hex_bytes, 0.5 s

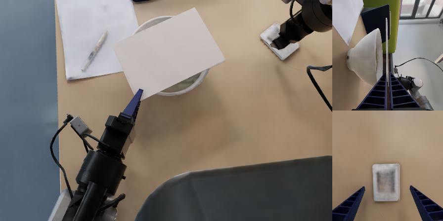R 310 837 437, -19 95 24, 77 -1 64, 93. L -60 755 245, 34 1 94, 1 -100 1, 7. Camera 885, 0 96 26, 100 0 0

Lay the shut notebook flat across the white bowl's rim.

80080080080080080018D7F07FB81B7FF80F7FFFFF
